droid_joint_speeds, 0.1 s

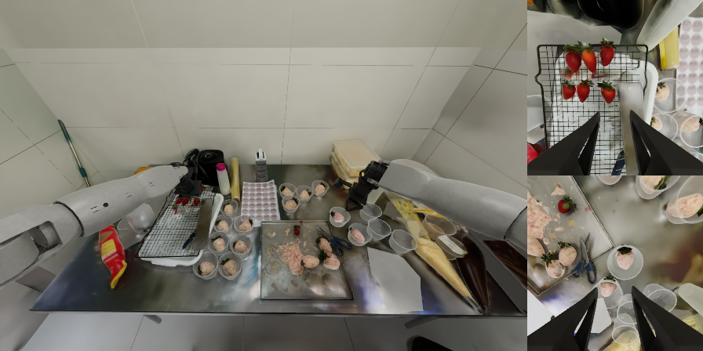R joints -73 -52 90 76 -28 -47 53, 675 -315 170, 9 15 -98, 86 -51 0, 51. L joints 72 53 -91 -71 113 48 -28, 737 397 163, 34 1 -94, 2 -100 0, 45. Torso joints -176. Base. Camera 151 61 780, 77 1 -64, 1 -100 0

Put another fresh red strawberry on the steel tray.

[0.00, 0.00, 0.00, 0.00, 0.00, 0.00, 0.00, 0.42, 0.00, -0.03, -0.03, 0.15, -0.11, 0.00, 0.12, 0.49, 0.000, 0.000, 0.000, 0.00]
